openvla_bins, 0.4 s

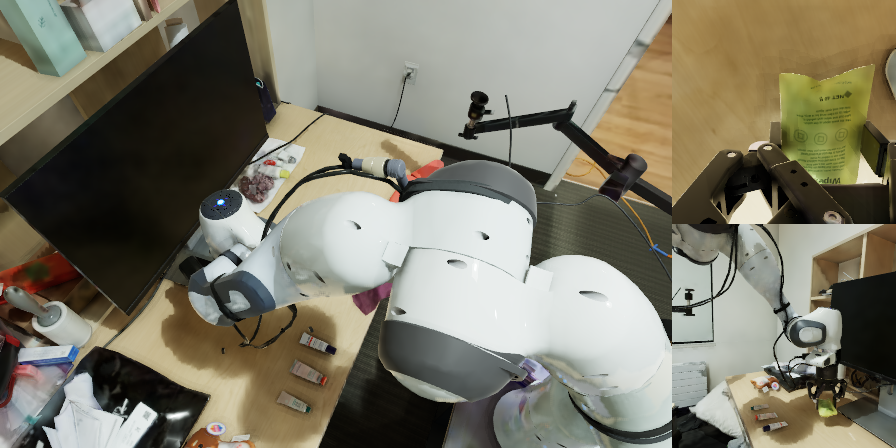R -195 160 954, -4 57 82, -65 -64 41, 59. Camera 921, 0 -57 -82

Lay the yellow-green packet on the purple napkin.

129 128 128 128 128 128 52
